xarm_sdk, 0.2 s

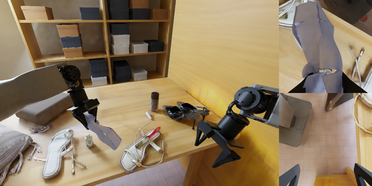R 445 -162 139, -13 45 -89, 96 28 1, 80. L 570 251 148, -28 -31 -91, -74 67 0, 33. Base. Camera 148 58 530, 87 0 -49, 0 -100 0
right.set_servo_cartesian([444.6, -162.1, 139.5, 179.7, -27.7, 106.6])
right.set_gripper_position(754)
left.set_servo_cartesian([570.1, 250.9, 148.4, 179.7, -24.9, -131.8])
left.set_gripper_position(313)
base.move(0.0, 0.0, 0.0)

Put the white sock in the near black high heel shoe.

right.set_servo_cartesian([444.7, -162.2, 139.4, 179.7, -27.7, 106.6])
right.set_gripper_position(752)
left.set_servo_cartesian([575.5, 222.2, 140.1, 178.5, -24.9, -132.5])
left.set_gripper_position(0)
